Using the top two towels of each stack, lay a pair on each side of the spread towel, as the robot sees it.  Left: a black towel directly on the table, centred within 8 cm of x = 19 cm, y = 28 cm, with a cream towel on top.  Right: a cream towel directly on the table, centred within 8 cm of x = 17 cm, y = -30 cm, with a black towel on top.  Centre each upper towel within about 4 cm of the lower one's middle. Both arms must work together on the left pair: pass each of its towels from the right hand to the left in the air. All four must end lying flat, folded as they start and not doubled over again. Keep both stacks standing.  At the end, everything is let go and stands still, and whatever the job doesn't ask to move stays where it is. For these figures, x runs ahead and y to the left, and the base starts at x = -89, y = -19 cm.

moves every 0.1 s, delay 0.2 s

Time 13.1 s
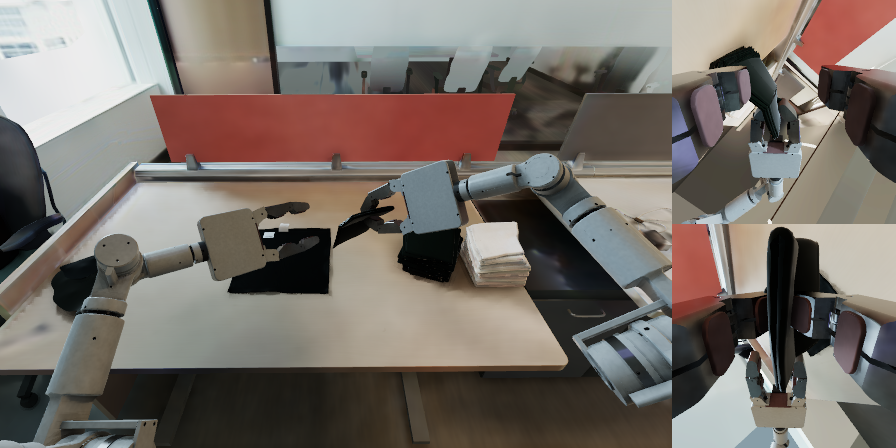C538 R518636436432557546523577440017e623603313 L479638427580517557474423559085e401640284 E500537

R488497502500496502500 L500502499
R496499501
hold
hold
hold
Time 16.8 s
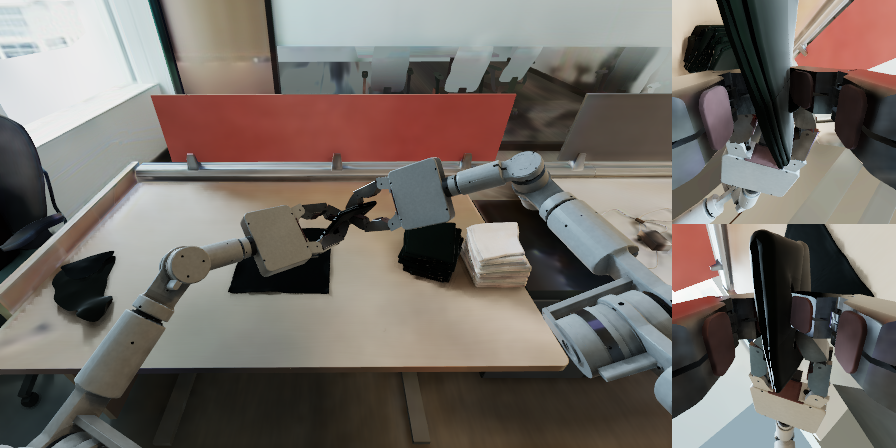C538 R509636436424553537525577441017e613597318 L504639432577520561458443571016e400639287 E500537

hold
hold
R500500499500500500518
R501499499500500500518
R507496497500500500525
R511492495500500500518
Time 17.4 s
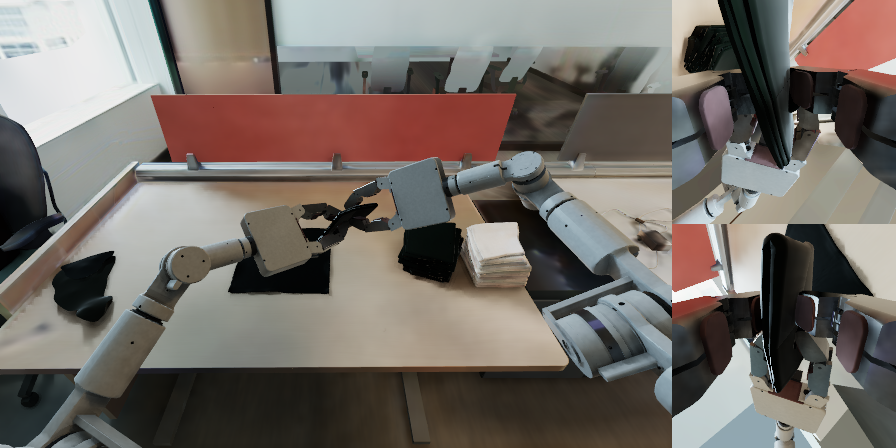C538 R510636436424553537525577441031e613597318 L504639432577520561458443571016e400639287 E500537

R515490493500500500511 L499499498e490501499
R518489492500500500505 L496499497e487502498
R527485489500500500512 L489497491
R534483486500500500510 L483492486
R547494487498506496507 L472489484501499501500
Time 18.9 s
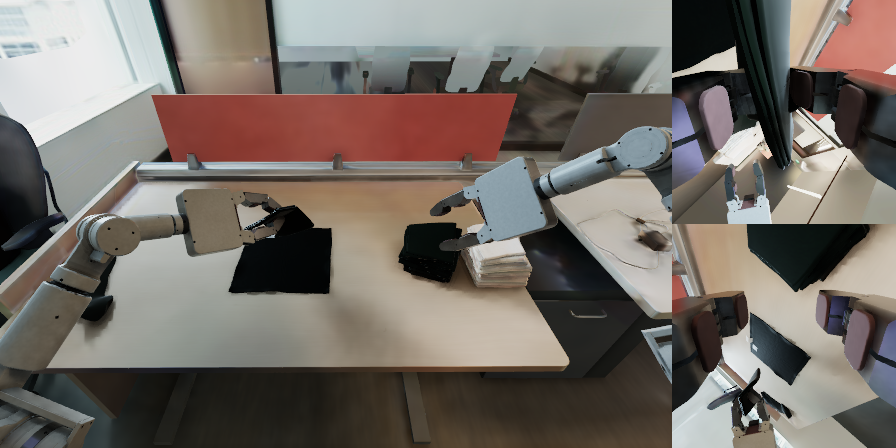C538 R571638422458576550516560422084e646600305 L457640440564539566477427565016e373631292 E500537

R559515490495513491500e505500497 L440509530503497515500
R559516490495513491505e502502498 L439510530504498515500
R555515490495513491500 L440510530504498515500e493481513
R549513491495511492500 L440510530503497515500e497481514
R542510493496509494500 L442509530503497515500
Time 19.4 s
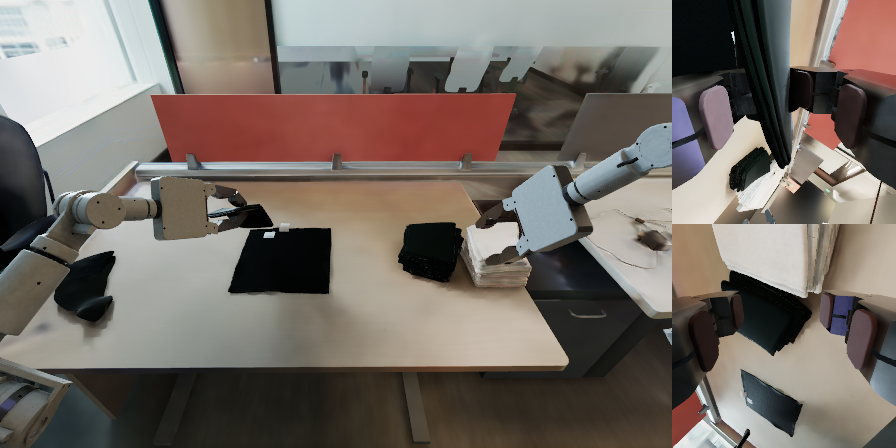C538 R606648416487587548504549413094e652598303 L422646458546552572500419558016e363618300 E500537

R528507495498506496500e496505501 L450507526503498513500
R518505497499503497500e493509501 L456507521502498511500
R505503498 L471505514501499507500
L483502509501500504500
L492500505
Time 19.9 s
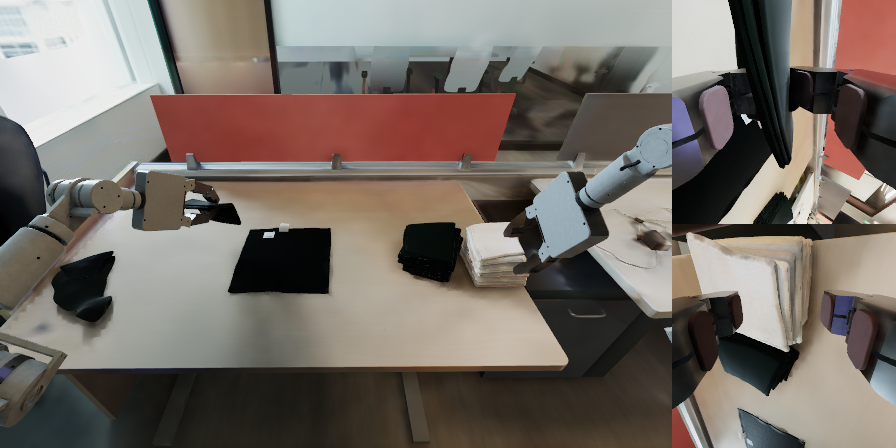C538 R623652413501590545497545411095e652597303 L396651471530557576517418555016e361609306 E500537

L498501501
hold
hold
L497508497
L493516494499500501500
L490526488
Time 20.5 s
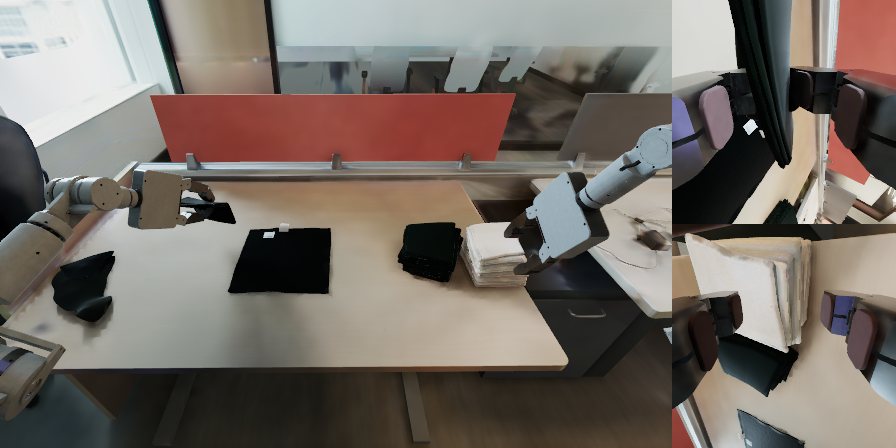C538 R623652413501590544497544410095e652598303 L393651473529557577519418554016e361607307 E500537

Re492506503 L488531485498499501500
Re491507503 L487532478496499501500
R497501500 L488527473496500501500
R498508509 L488527472495500502500
R497514518 L489527473495500502500
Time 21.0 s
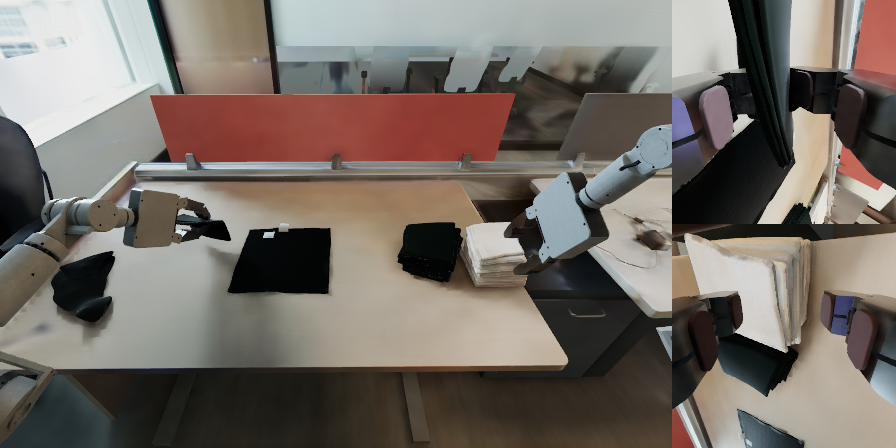C538 R623652413500590544497544410095e650599303 L387665464527561574520421557016e358613301 E500537

R496517518 L491528476495500502500
R496518515499501500505 L492529479495500502500
R498519508499501499505 L494526484496500502500
R498519502 L496524487497500501500
R499517499 L497522489497500501500
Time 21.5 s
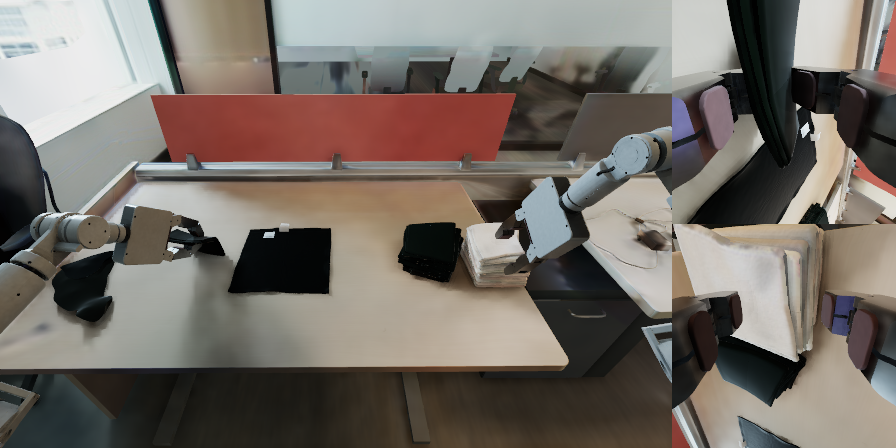C538 R622659420501590544497544410097e646600305 L383676453526567570523425563016e354618294 E500537

R500517498 L496522490497500501500e505506498
R500510499 L499511496e505505499
R500504499 L500503499499500500506
hold
hold
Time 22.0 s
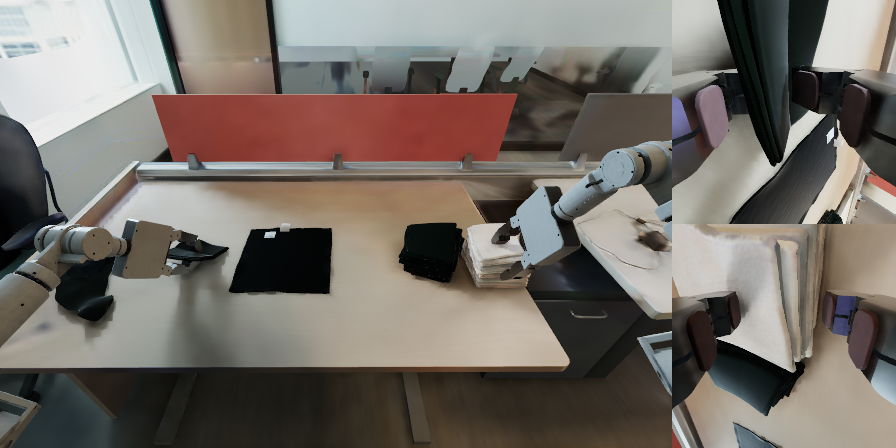C538 R622666421502590544497544410100e645603304 L381687448524571566524430567017e354620293 E500537

hold
hold
hold
hold
hold
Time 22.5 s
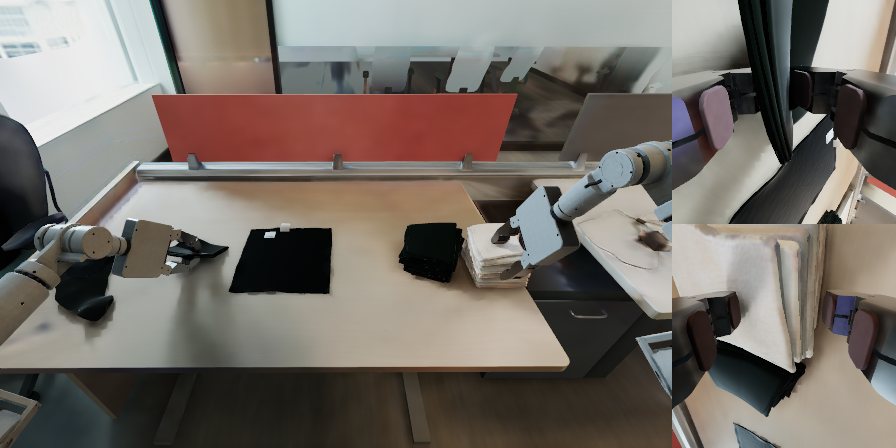C538 R622666421502590544497544410100e645603304 L380687448524571566524430567017e354620293 E500537

R500503498505499500500 L500497500500500500513
R501505496511499501500 L500494500500500500513
R501508490513500500495 L499494496500500500515
R501509486515500499495 L498494493501500500511
R499508487517500500489 L495496487501500500505
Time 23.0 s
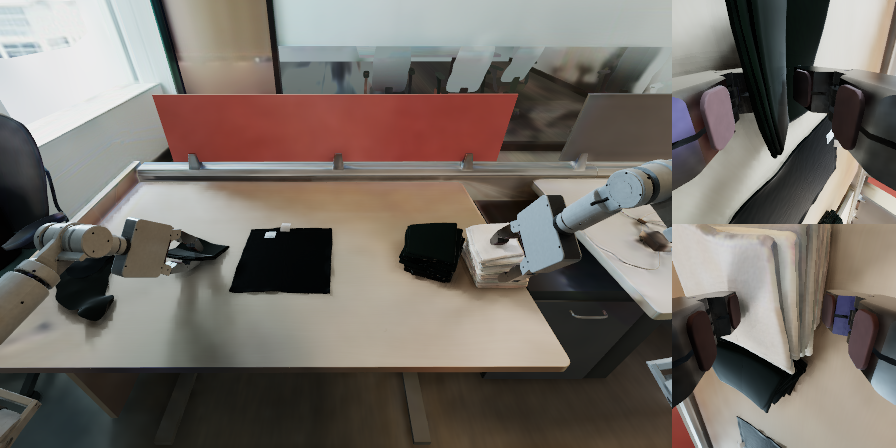C538 R620666421500586551498551414100e648609298 L381687448524571566524430567028e354620293 E500537

R501508487518500500487e528524436 L493500481
R500507489521500499491e527519429 L490499475
R501507490523500498485 L488499470
R500505491505499499496 L488494471499500500506
R499502494487499500489 L490489474499500500506
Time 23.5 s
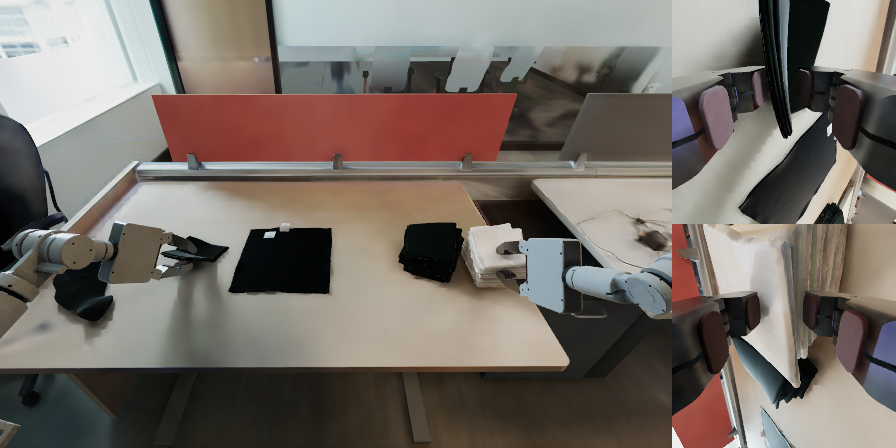C538 R621667417502559581497581441061e661624267 L377683439524571567524429566039e349623285 E500537

R502486504489501500500 L493477480500500500510
R500487503493500500489e505478529 L493467485501500500508e492498493
R499490499501500500479e512486502 L495470490501500500507e496498497
R503489498508500499490 L497476493
R501494495507500500494 L505486496500500499500
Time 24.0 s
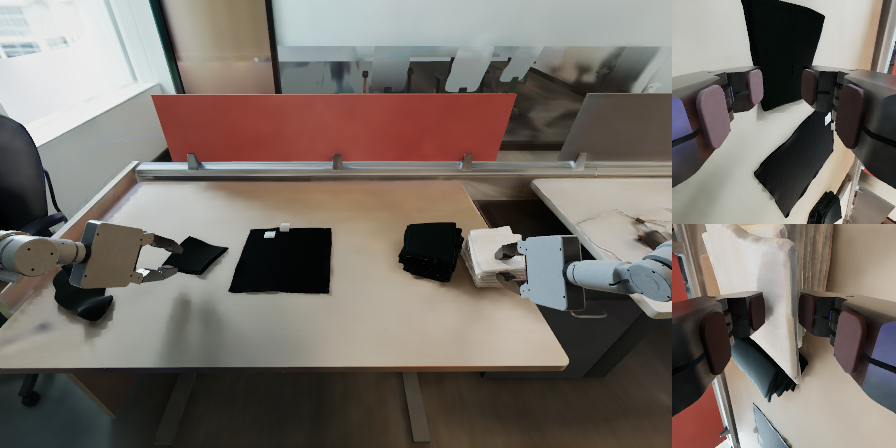C538 R619667414500568574498574432044e663621271 L373674428524571566524429567052e343624277 E500537

R502495495504500500488 L512493499500501498500
R501493498499500500492e507489505 L527492500501502494500
R501492499495500500495e505483519 L540489501501503491500
R502488502 L553486501502504488507
R501488502 L561482501502504486507e525516505
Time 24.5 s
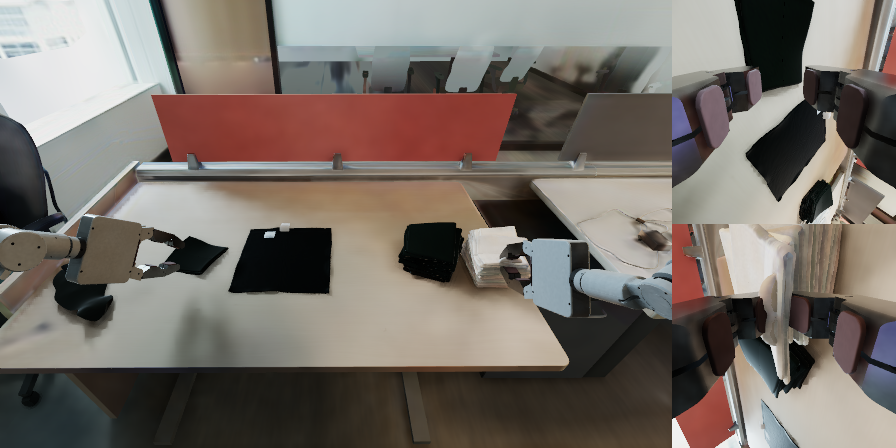C538 R620662413501563578498578438017e667619266 L380667426530569566521428566055e344624277 E500537

R500483501 L564481501502504485507e529518506
R500477500 L566482501502504485505
R500463500e505482515 L565482500502504485505
R500452500e505478520 L565482500502504485500
R500447502 L564483500502504486506
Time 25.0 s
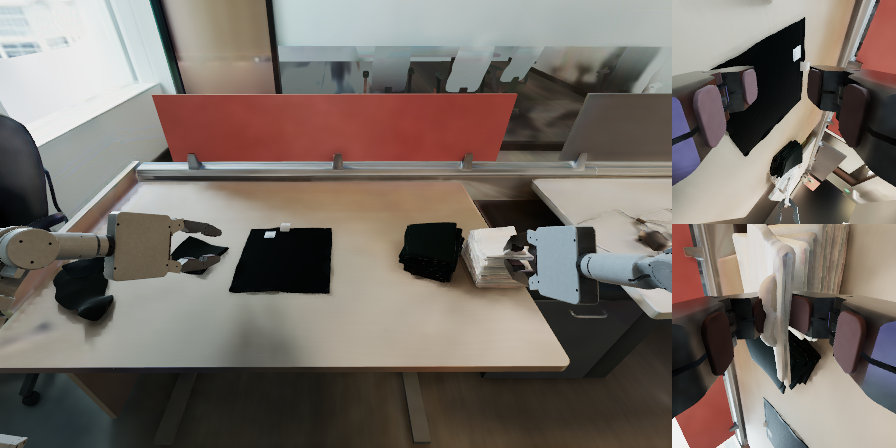C538 R620654412501565576498576436017e668614271 L412657427551556565506422562066e355631279 E500537

R497447502 L565483500502505486505e536514505
R489455505501499500500 L566483500502505485505e539514505
R481462508501497500500 L566482501501504484500
R465476513501492500500 L565483500501504485506
R453485518502487500500e479507520 L564483500502504486505
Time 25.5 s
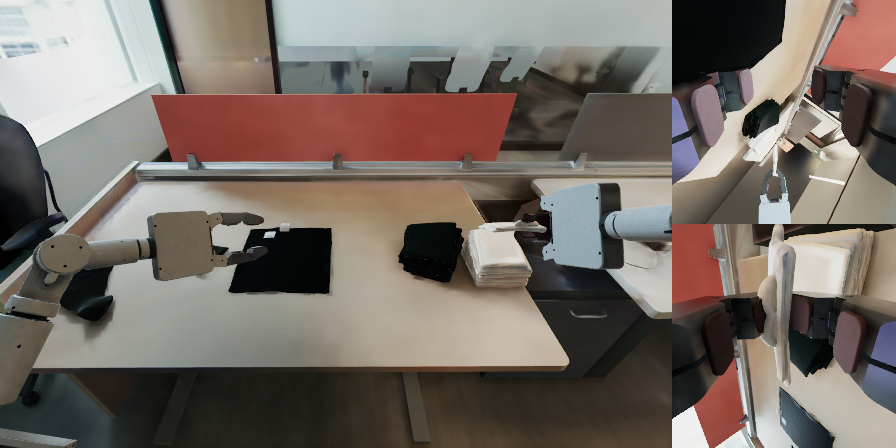C538 R619631413501564577498577436016e668605282 L444648427567539563491420559074e370637281 E500537

R444496520501486501500e474513520 L556485500502504487500
R438501522501486502500 L548488499501504489500
R437503522501485501500 L532492500500502493500e524502503
R438503522501486500500 L520494500500501496500e519502501
R438503520501486500500e467507521 L509496500
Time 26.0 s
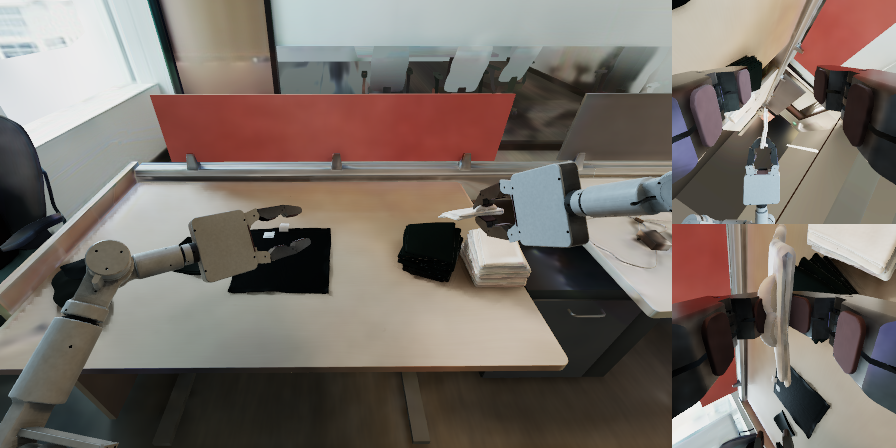C538 R591625423482562576513578439016e656606293 L475640427579518558475423559079e385640282 E500537

R436504518501486501500e465508520 L503500500
R435506515499488504500
R436508512497490505500
R436508509496492506500
R434509507496492506500e459503516
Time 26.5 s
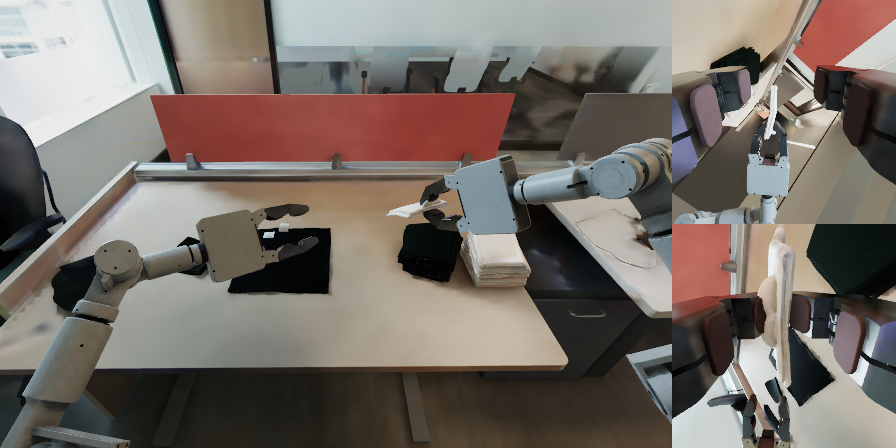C538 R558628432462561569526579444016e640608303 L479639427580517558474424559079e389641283 E500537

R434510506496492506500e457504514
R432510504496492507500
R439509504496493506500
R445509504497493506500
R460506503498495504500
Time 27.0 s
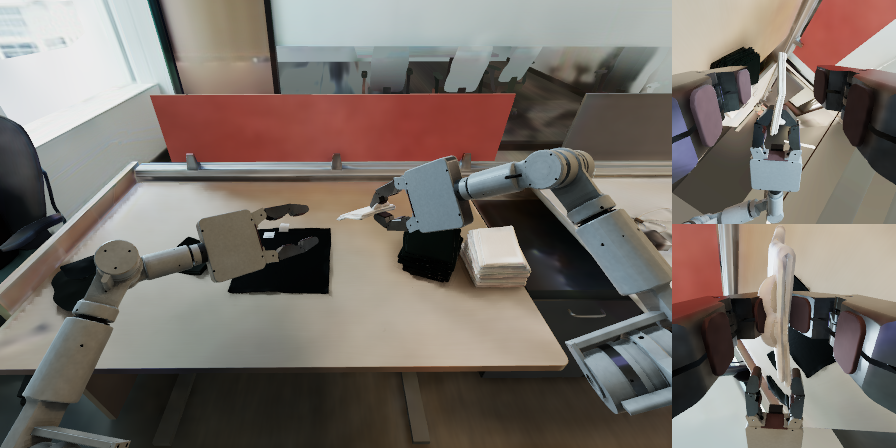C538 R524634436446561558526578442016e621608311 L479639427580517558474423559079e389641283 E500537

R473505501498497503500
R487501501
R496501500
hold
hold
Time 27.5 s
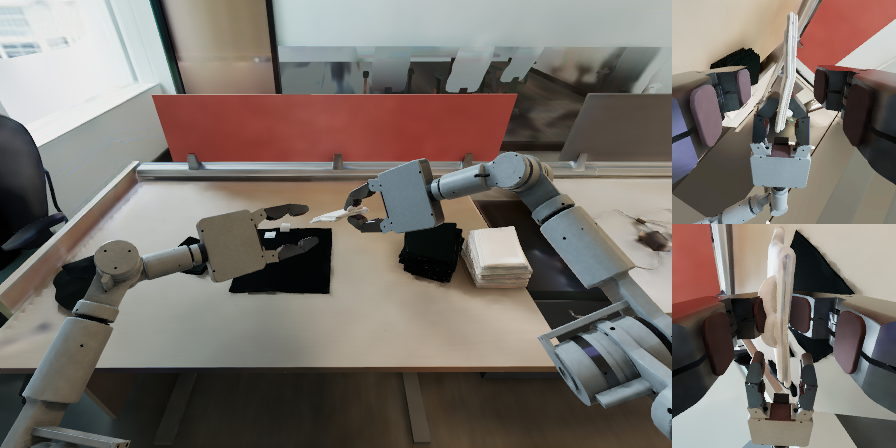C538 R509636436439559553525577442016e612606314 L479639427580517558474423559079e389641283 E500537

hold
L504498505503501502500
L507497510505501504500
L510497512505501504500
L512498512504501503500
L516501514
L520503515
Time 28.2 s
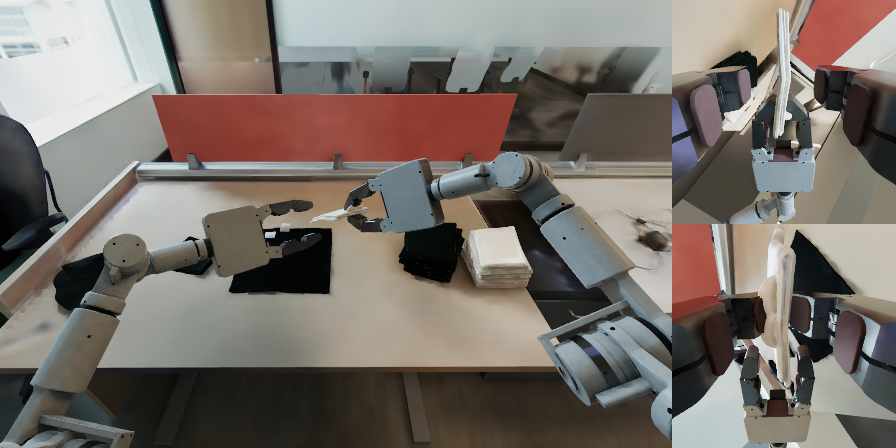C538 R509636437439559553525577442016e612606314 L482638431580516558478419554079e391638286 E500537

L520503514
L518502512
L515502510500500500484
L514503509500500500484
L510502507500500500491
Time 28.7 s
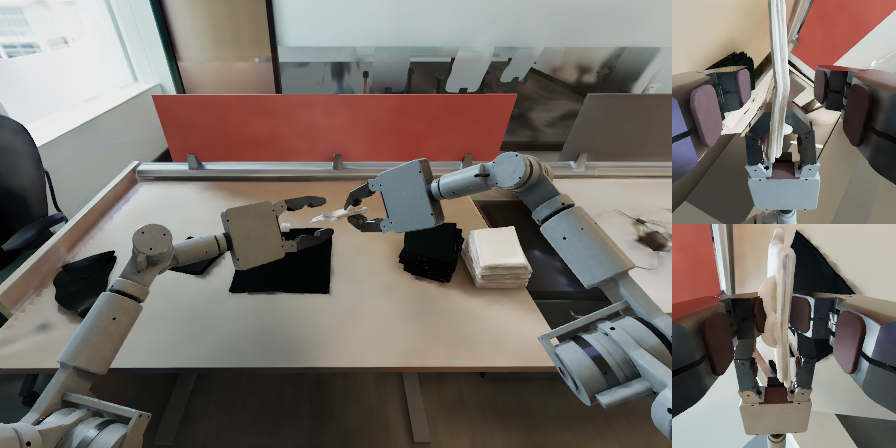C538 R509636437439559553525577442016e612606314 L490639437580516558478418553079e395635292 E500537

L507500505500501500482
L504500503e495496505
L503500502500500500485
L501502501500500500473
L501501501500500500493
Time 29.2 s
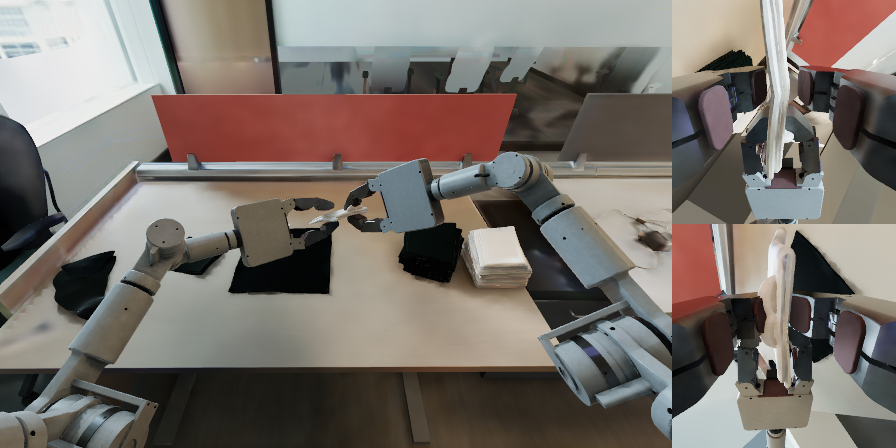C538 R509636436439559553525577442016e612606314 L495640440581516557479418553033e397632296 E500537

hold
hold
hold
hold
hold
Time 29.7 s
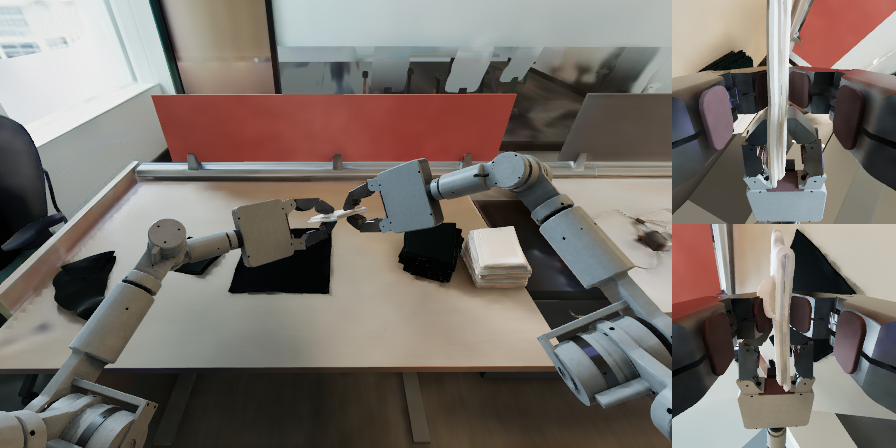C538 R508636436439559552525577442016e612606314 L496640441581516557479418553017e397631296 E500537

hold
hold
hold
hold
R501499500500500500518
R501499499500500500518
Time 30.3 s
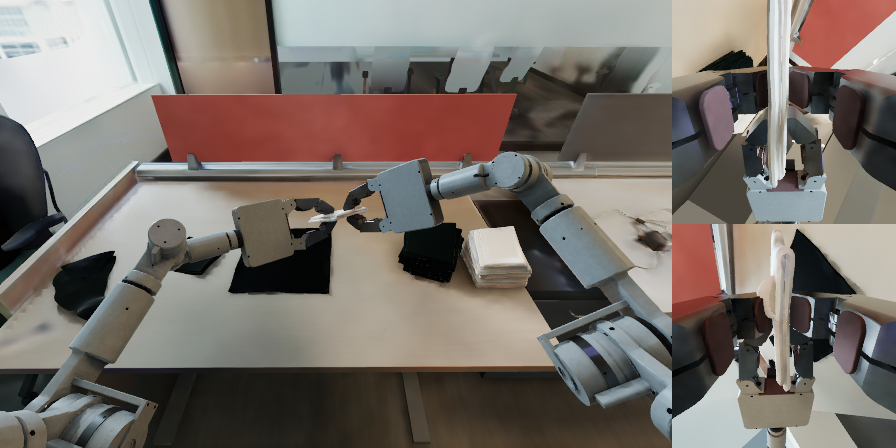C538 R508636436439559552525577442016e612606314 L496640441581516557479418553016e397631296 E500537

R505495495500500500525
R509491492500500500518
R513488490500500500512 L498499498
R515486489500500500505 L496499497
R523483485500500499512e512505496 L490496493
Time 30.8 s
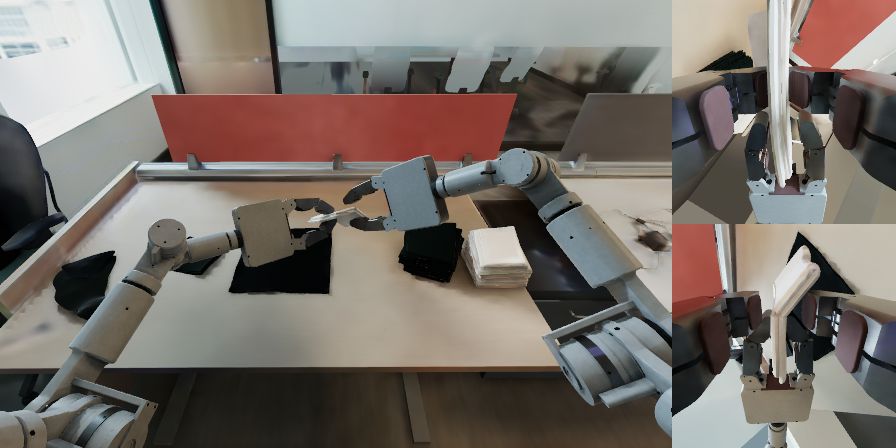C538 R510633435439559553525578442053e613606314 L496640441581516557479418553016e397631296 E500537

R530480481500501499510e515506494 L484493488e483508490
R542492485498505498508 L473491486e477510487
R554507490495509495500 L465491484
R560515492494511494505 L455495498500497505500
R561517493494511494500 L447502512500494510500
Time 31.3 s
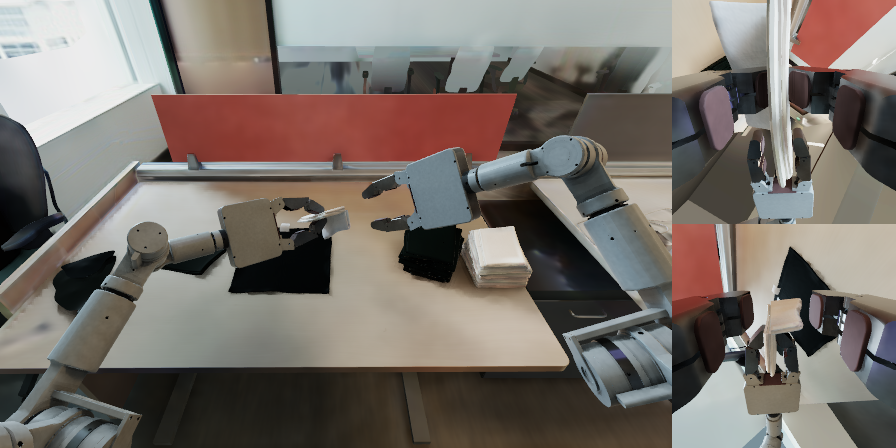C538 R527627426443562554524575439072e623607311 L487636436580517557479418553016e390634293 E500537

R562518494494511493505 L443504520501494512500
R561519494494511493500e514501494 L442504523500494512500
R561518494494511494505e512502494 L441505525500494512500
R559517494494511495500 L442505524500494512500
R561519494494511494506 L442507524500494512500e488485512
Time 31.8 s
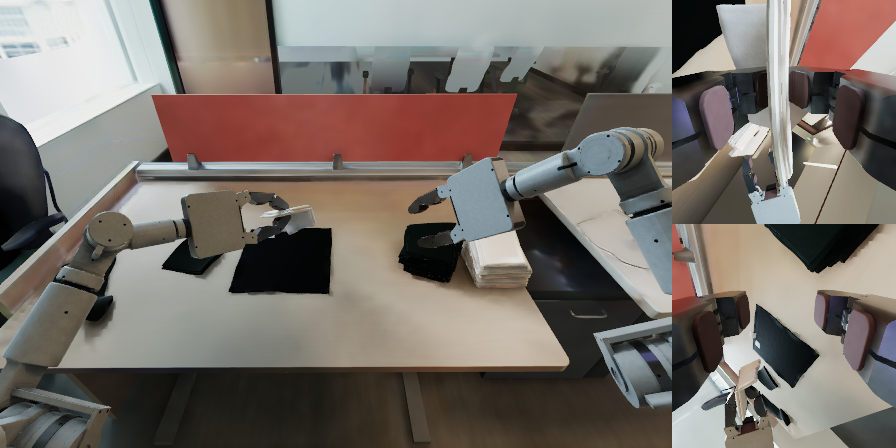C538 R556636423461574555520565427080e632607309 L462638441572529563488416552016e379632293 E500537

R561519493494511493500 L443506525500494512500e490484512
R561519493494511493505 L444504525500494511500
R561518494494511494500 L442504525500494512500
R560517494494511494505e508499497 L442506524500494512500
R560518493494511494500e506498498 L443505524500494512500
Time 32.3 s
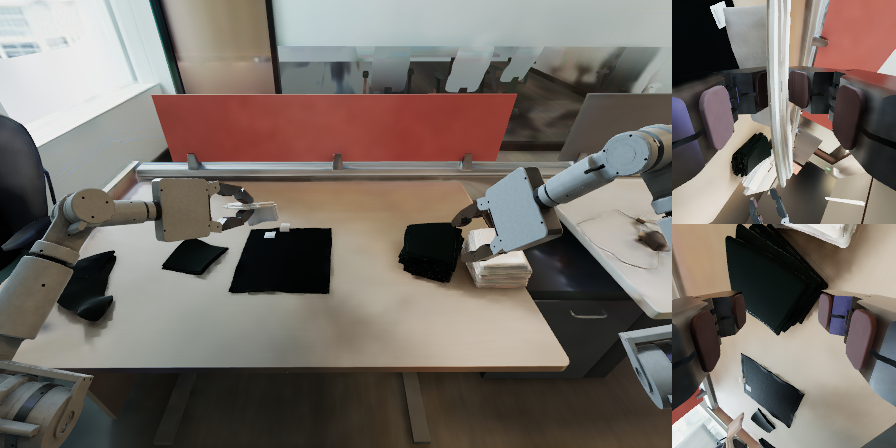C538 R591647419483584552509554416090e640605306 L429641456555544571502414552016e370622300 E500537

R549515494495509495500 L443506524500494512500
R543513495496508496500 L443505525500494512500
R529509497497506497500 L451505521499495510500
R518506498498504498500 L460503517500496508500
R508502499 L473502512500497505500e503491507
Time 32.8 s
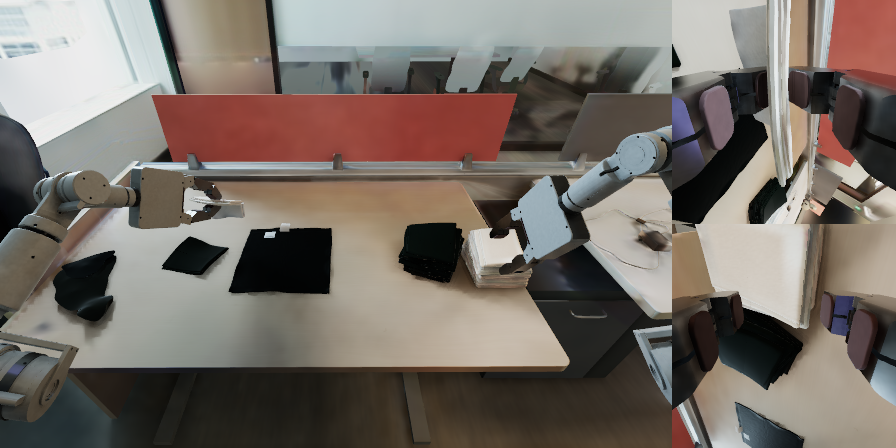C538 R618656416499589545499545411095e644603305 L399646468536555576515417554016e365612306 E500537

R502500499 L483503507500498503500e504495505
L493500503
hold
hold
hold
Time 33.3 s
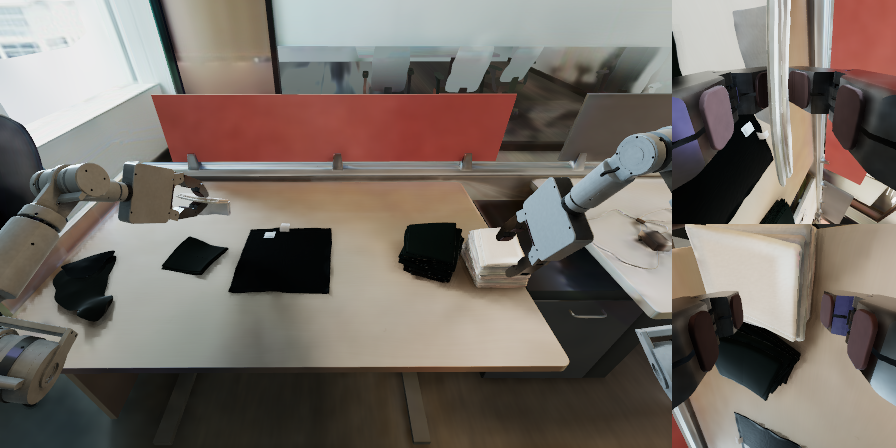C538 R621657416501590544498544410095e645603305 L388647473529557577518418554016e365607308 E500537

L498508496
L495516492499500501500
L491526486
L488531482498500501500
L487532475496500501500
L488527472495500501500
R505508505 L489526472495500502500
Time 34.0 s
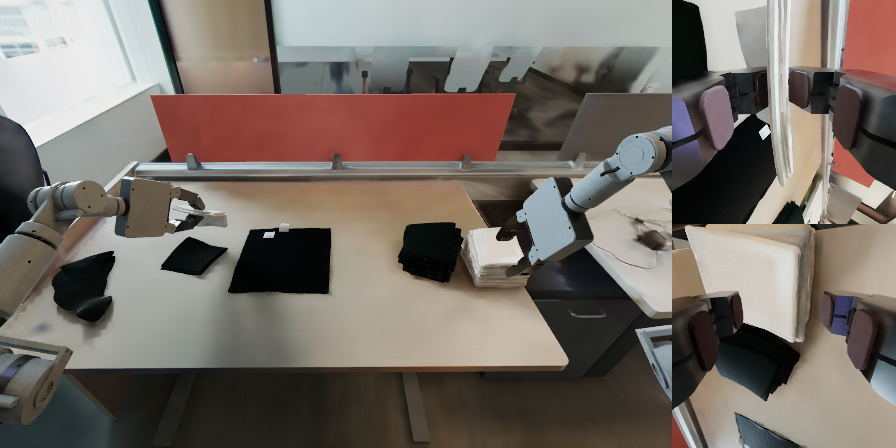C538 R621657416501590544498544410095e645603305 L384657466528559576520420556016e363613303 E500537

R510515510 L489527473495500502500
R511518509 L491528476495500502500
R509518508500499501500 L492529479495500502500
R504519504500499501505 L495526484496500501500
R501519500500500500505 L495523488497500501500
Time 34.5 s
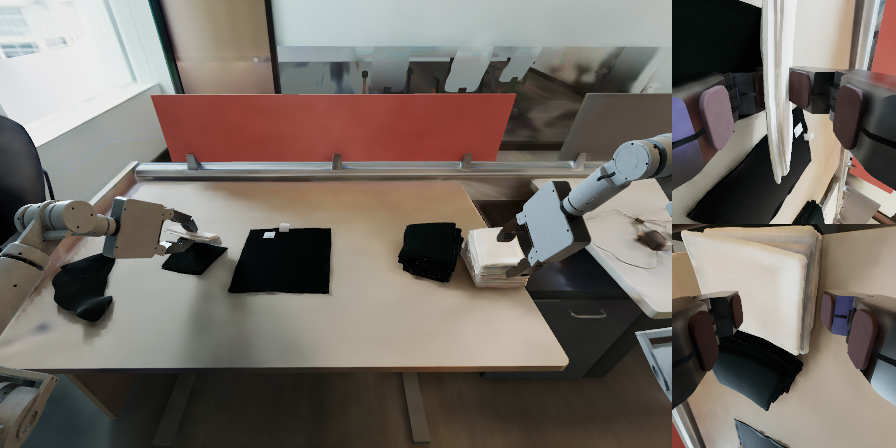C538 R623661419501590544498544410095e645603304 L380669454526566571523425562016e359619297 E500537

R500517499 L496521490497500501500
R500515499 L497519491
R500509500 L499510495
R500503500e504498498 L500505498e504502501
Re504497499 Le504500503
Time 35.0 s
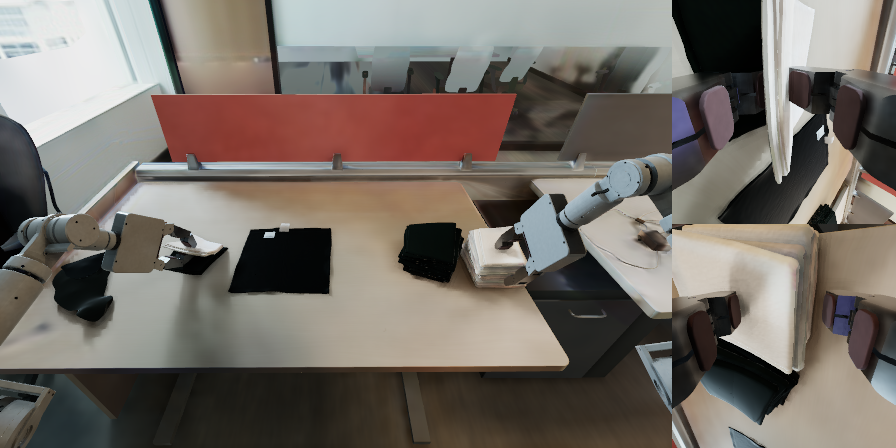C538 R625670420501590544498544410099e645607302 L378682447525570566523429566016e358622293 E500537

hold
hold
hold
hold
hold
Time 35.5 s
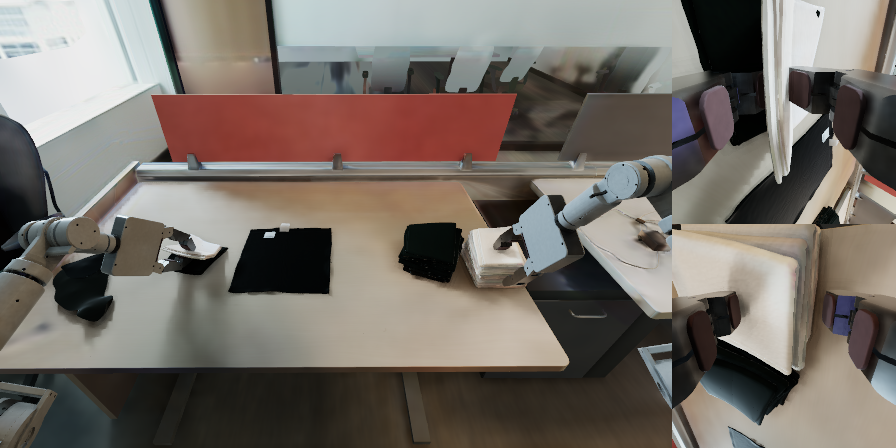C538 R624671420500590544498544410100e646607301 L377683447525571566523429567016e359622293 E500537

R500502498505501500500 L499496500499500501514
R499504497509501500500 L499493500499500501514
R499508491511500500500 L499492497500500500514
R499508488513500500500 L498494493500500500509
R499508487513500499487 L494495486500500500505
